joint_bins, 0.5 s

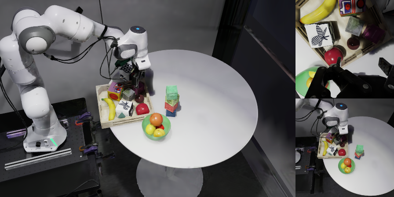R joints 9 1 1 -131 0 132 51, 510 93 167, 0 0 -100, 62 78 0, 84. Camera 282 -898 1222, 17 63 -76, 96 -27 0

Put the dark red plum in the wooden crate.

done
